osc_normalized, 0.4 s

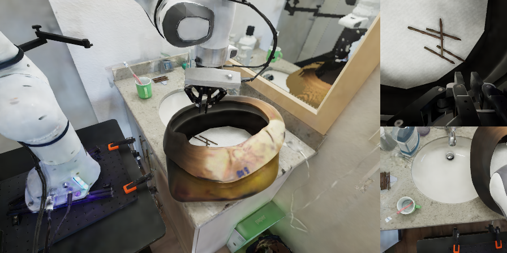R 435 -104 173, -2 1 -100, -81 58 2, 16. Camera 128 -498 565, 40 60 -69, 85 -52 3

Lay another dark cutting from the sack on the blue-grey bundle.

[-0.003, -0.054, -0.107, 0.000, 0.008, 0.008, 0.65]
